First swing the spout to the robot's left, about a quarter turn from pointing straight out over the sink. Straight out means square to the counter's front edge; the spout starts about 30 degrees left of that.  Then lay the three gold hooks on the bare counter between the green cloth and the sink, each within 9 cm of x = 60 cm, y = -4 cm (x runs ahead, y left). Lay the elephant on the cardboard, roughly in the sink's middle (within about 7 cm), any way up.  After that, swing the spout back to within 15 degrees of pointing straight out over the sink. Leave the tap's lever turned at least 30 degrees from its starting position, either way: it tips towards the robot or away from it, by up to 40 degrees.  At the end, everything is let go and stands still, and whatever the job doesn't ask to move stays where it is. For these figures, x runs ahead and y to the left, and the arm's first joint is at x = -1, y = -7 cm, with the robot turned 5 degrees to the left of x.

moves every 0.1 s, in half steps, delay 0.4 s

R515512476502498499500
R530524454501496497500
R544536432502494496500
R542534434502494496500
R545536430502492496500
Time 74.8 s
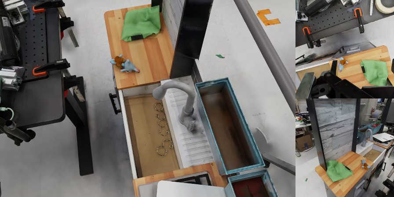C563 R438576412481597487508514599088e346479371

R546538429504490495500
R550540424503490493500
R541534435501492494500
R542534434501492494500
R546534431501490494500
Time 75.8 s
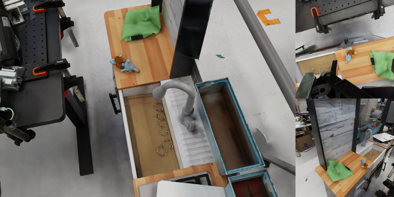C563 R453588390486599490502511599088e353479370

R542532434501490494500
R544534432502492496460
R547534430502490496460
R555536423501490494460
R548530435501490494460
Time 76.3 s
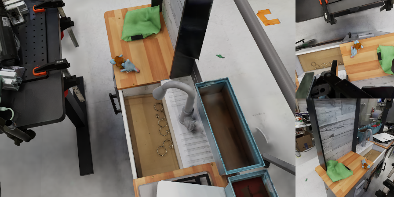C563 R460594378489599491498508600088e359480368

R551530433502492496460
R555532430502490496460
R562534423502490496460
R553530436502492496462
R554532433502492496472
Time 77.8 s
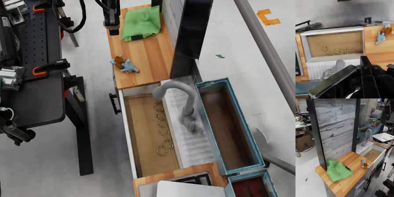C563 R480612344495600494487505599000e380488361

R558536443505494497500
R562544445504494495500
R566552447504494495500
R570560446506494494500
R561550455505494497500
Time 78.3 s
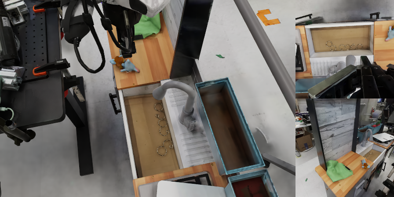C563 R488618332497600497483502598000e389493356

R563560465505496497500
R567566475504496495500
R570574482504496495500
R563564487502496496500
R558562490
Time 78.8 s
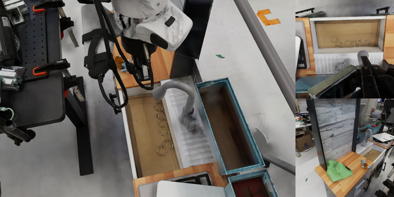C563 R497628323498600499480501598000e399503351

R553552494
R550544496
R544538497
R539532498
R534526497
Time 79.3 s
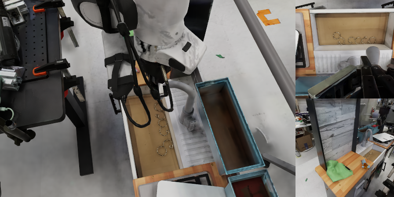C563 R504639321498600499479501598000e407512349

R532522498
R529520497
R528520498
R526520500
R522516500
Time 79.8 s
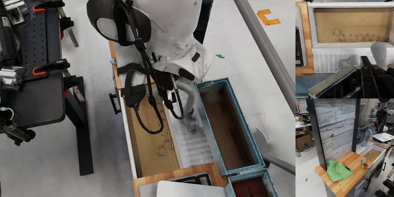C563 R508645321498600499479501598000e411518348

R519510500
R517506501
R514502500
R513500501
R513500501
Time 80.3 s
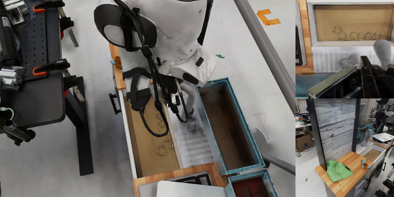C563 R511648320498600499478501598000e413522348

R510502501
R507502500
R503502501
hold
hold
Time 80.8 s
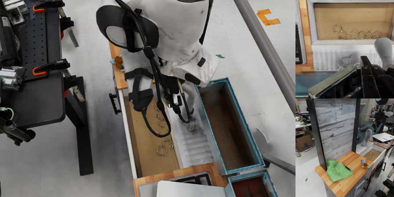C563 R512648321499600499478501598000e413523348

hold
hold
hold
hold
hold
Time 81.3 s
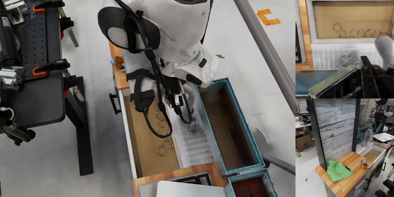C563 R513649321500600500478500598000e414523348

R502502525503500493500
R504506550504502488500
R506506570504500488500
R501506581502500492500
R495498561
R499492556
R504490550497506499500
R508490548497506499500
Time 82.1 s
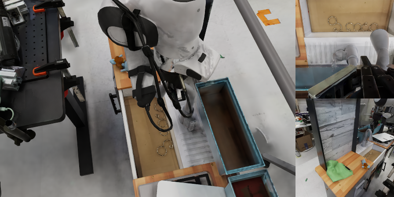C563 R516650327505600502477499597000e414523348

R504490536497506499500
R510490529497506499500
R513490523497506499500
R515490519497506499500
R515494519497506499500
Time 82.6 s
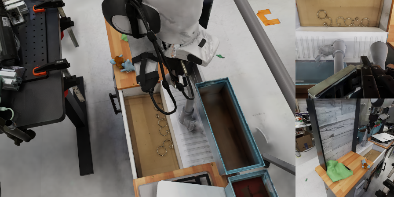C563 R518651337506600503476499597000e415523351

R515496519497506502500
R515500519497506502500
R517502518497506502500
R512504514498506504500
R507504510498506504500
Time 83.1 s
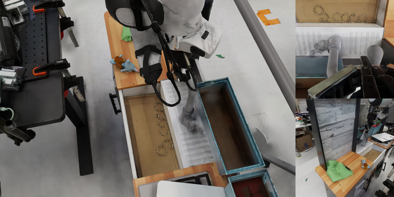C563 R520650340508600503476499597000e415523353

R502502506496506505500
R499502506496504505500
R496500505496504505500
R496500505497504507500
R497500502496504505500
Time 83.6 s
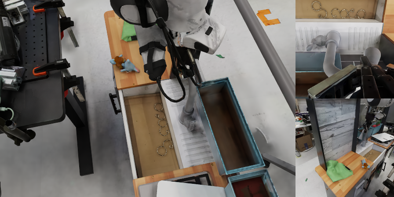C563 R523650342509600503477499597000e416525354

hold
R498502494
R497502492
R498502494
R497502495
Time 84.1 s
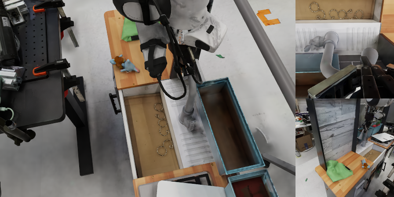C563 R523649343507600503479499598000e416525354

hold
hold
hold
hold
R480516487502498499500
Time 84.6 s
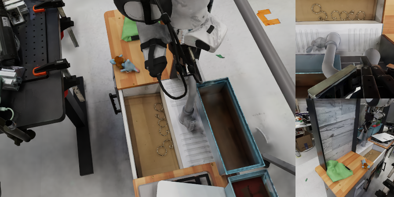C563 R522650342507600501479500598000e416525355

R459534474501494497500
R440550460501492497500
R450544464499492496500
R447546460500490493500
R449546462500488493500
R442554459500486493500
R454542470500488493500
R464550467502490492500
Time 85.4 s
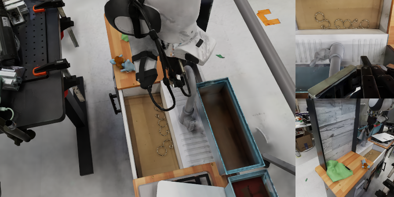C563 R515657337505600500478501598000e416526353

R472556466502490492500
R476568461502490492500
R483556471502490492500
R493562468502490492500
R503568469503490491500
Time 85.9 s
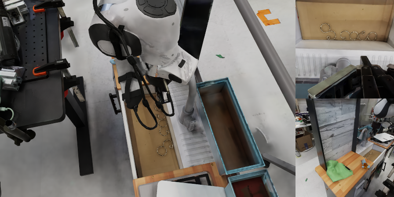C563 R507667329506600499474502597000e416527349

R512576463503492491500
R518562469503492491500
R524568467503494491517
R530572466502494489517
R534580461502494489515
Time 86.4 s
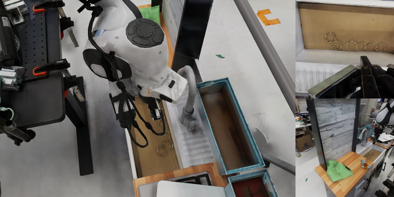C563 R503679323506600499471503596000e418534345

R532566469502494489505
R533572466503494491500
R535574465503494491500
R536574464503494491500
R530566468503494491500
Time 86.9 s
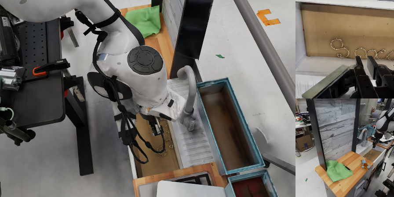C563 R504692316506600499470503595017e419546341

R528562477504494492500
R526552485506494494500
R525544491504496495500
R523538495504496495500
R518530495504496495500
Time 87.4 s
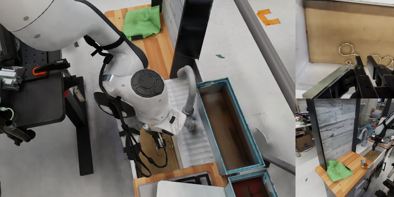C563 R506703311508600498469504595017e420559338

R517526496505496497500
R515524497505496497500
R514522496505496497500
R512522497505496497500
R511518498505496497500
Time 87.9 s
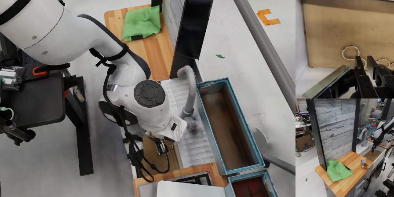C563 R508711309509600498468505595017e419569338

R509512499505496497500
R509506499505498497500
R508502497505498497500
R506500498505498497500
R504500499505498497500
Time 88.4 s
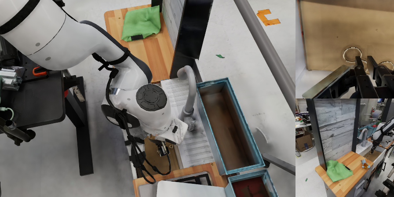C563 R509714309509600498468505595017e419574338

hold
hold
hold
hold
R502506503
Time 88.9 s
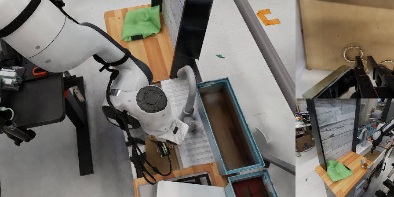C563 R510714309510599499468504595017e418575337

R501512502
R501514502
R500512500
R500508500
hold
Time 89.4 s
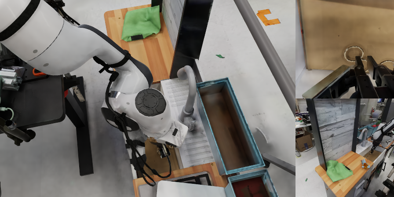C563 R510715309511599501467503594017e418576337

hold
hold
hold
R501506502
R503512501
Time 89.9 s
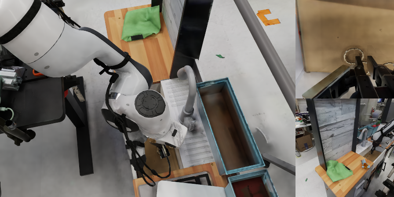C563 R510716309511599500467503594017e417578337

R503516501
R504518502
R502518503
R502516503
R501514502
R499512503
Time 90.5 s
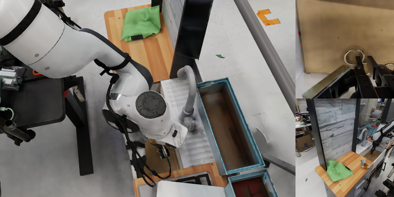C563 R510718309511599501467503595017e417580337

R499508503
R498510504
R498508504
R495508503
R495508503498498501483
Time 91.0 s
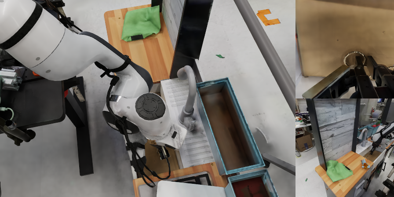C563 R510720309511599501468503595017e417582337

R495508503498498501483
R495508503498498501486
R496508501498500501495
R496508501498500501495
R496508501498500501495
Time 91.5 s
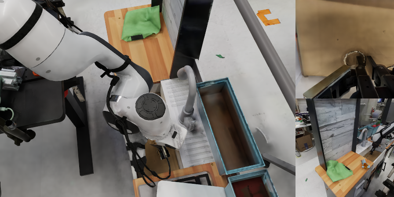C563 R510720309511599501467503594010e416583337

R496508501
R496506501
R496506501
R494506499
R494506499
R494506499
R494506499
R494506499
R494506499
R494506499
R494506499
R494506499
R494506499
R494506499
R494506499
R494506499
R494506499
R491482501
R487456502
R476420518500502500495
R465386535501502497495
R455354556501504497495
R458368549
R445358562503508501495
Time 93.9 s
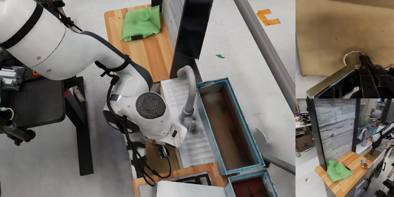C563 R510719310511599501466503594005e417579338

R438362584503508498495
R444388568503508498495
R441388589505508497495
R446400593504510495495
R449408601504510495495
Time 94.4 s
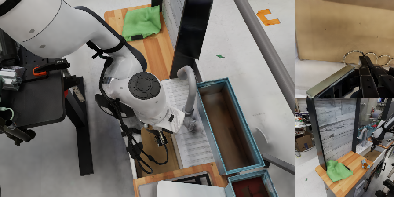C563 R508705316513599501466504594005e420561338

R454416605503510493495
R462428580504508495495
R465432578503510493495
R467436577503510493495
R468436586503510493495
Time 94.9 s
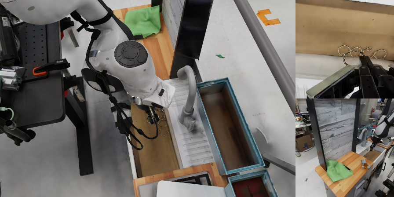C563 R501693333514599502468502595005e420544344

R473440571503508493495
R473438575503508493495
R473438578503510493495
R471436586503510493495
R474440570501510494495
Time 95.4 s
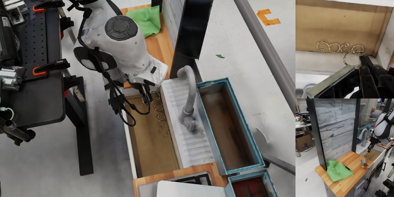C563 R497689348515599503469501595005e420536351

R474440573500510493495
R472438574500510493495
R470438582502510492495
R474442563500508493495
R473440564500508493495
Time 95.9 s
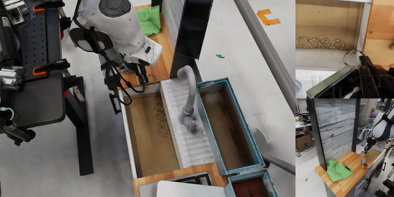C563 R495686362517598505471501596005e419532359

R472440566500510493495
R471438576502510492495
R473442561501510494495
R474454565500508493495
R475466567502510492495
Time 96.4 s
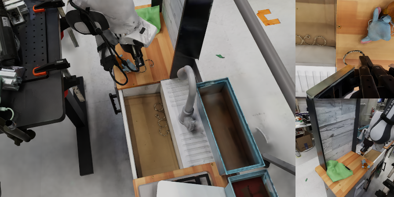C563 R492683375519598505472500596005e419529366

R474474577502510492495
R478502565502510492495
R485522546502508492495
R493536526502508492495
R501540512502508492495
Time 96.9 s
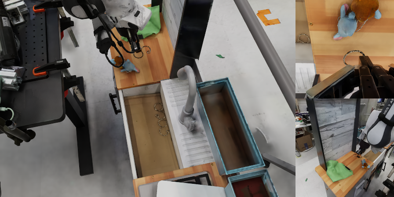C563 R489681390521598505474500597005e417527376

R512532507502508492495
R516524506502508492495
R517514508502508492495
R515506509502508492495
R514502507503508493495
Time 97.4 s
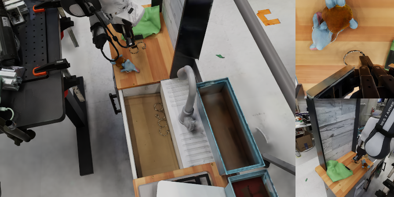C563 R485689397521598505475500597005e418532382

R513500508501506494495
R513500506501506494495
R512500507501506494495
R512496507501506494495
R511492505501506494514
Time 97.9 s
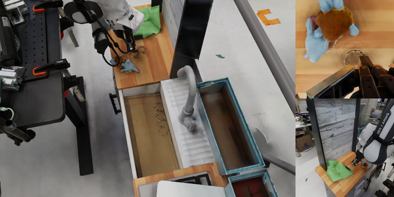C563 R486695397522597505476500597005e420538383

R507492503501506494509
R504492502501506494509
R504490502501506494500
R504490502501506494500
R502490503502506496500
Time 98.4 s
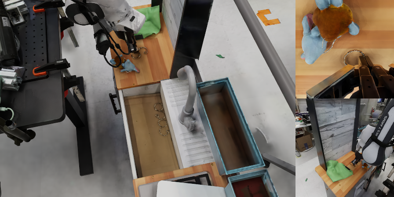C563 R487696398523597506476500597010e420540383

R501492502
R500492500
R500492500
R497492499
R497492499
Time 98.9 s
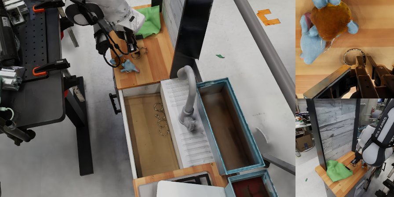C563 R488696398525597506478500598014e420540383

R496492501
R496494501
R496492501
R497492499
R498492501
R498494501
R498496501
hold
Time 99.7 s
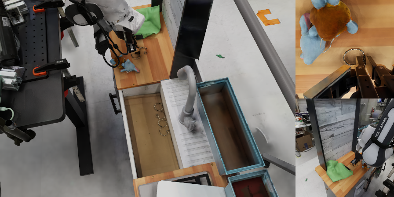C563 R488696398525597506479500598014e420540383

hold
hold
hold
R497470495
R492436488
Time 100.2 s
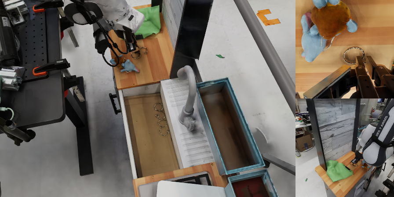C563 R487695398525597506479500598014e420538383

R496412455497498502500
R501398422
R506426397496496505500
R510462388494492506500
R513494389496490508500
R509510420497490507500
R513520429499492506500
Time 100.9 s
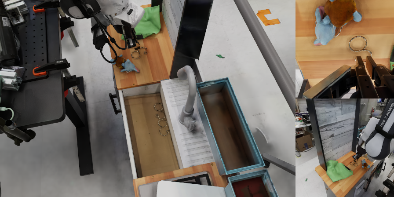C563 R489683392527596505481500598014e418531379

R522524432498490504500
R532528426498490504500
R533528437499490503500
R539534431499492503500
R540538426499492503500
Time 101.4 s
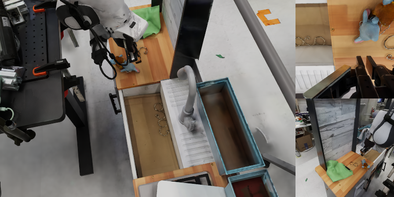C563 R490681374524597503480502598014e417527368

R543542416498492501500
R540538433498492501500
R543544431498490501500
R545550430499490503500
R549554422499490503500
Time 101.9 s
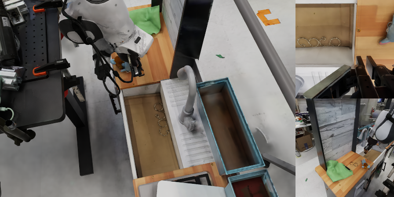C563 R493682362523597502479503598014e418528360

R543550435498492501500
R548558435498492501500
R550568438498492501500
R556578436498492501500
R550570448500492500500
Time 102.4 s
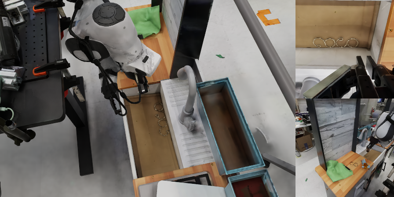C563 R498686348522598501477504597014e419534352

R552580449500492500500
R555586452500492500500
R556590451500492500500
R551582457500492500500
R543580467499494498500
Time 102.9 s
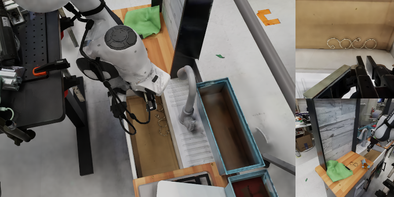C563 R504694337521598501477504597014e421545346

R537576476499494498500
R529570483497494499500
R526562485498492501500
R523556487498492501500
R520548487498494501500
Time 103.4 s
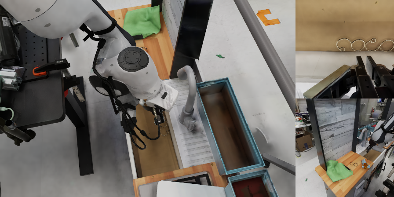C563 R510705331521598501476504597014e421558343

R518544488497494499500
R516544487497494499500
R514544488497494499500
R511540491498492501500
R509534492498492501500
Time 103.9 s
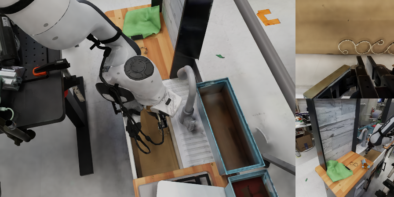C563 R512711331521598501476504597014e421566343

R506528491498492501500
R506524491498494501500
R503524491498494501500
R506520491
R508512490
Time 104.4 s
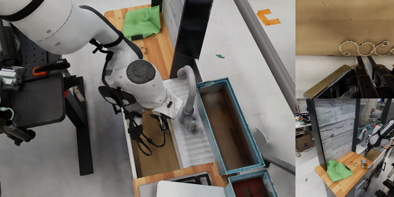C563 R514713330521598501476504597014e421570343

R509504492
R507498496
R504494499
R502494503
R498496504
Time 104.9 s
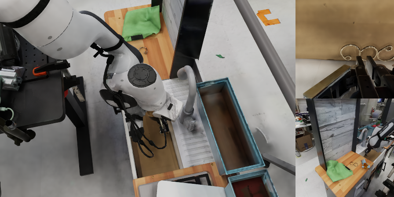C563 R513717329520598501473504596014e420574343

R495498503
R494498502
R494498502
R494498502
R494498502
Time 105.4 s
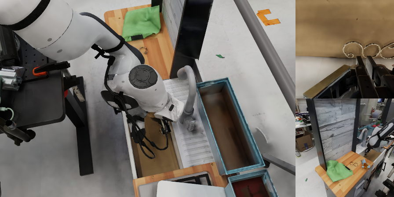C563 R515717329521598501473504596014e420575342

R494498502
R496498501
R498496501
R498496501
R500494500
R500500500
R500506500
R500510500
R500510500
R501510502
R503510501
R503510501
R503510501
R503510501
R503510501
R503508501
R504506499
R508504497
R507502496
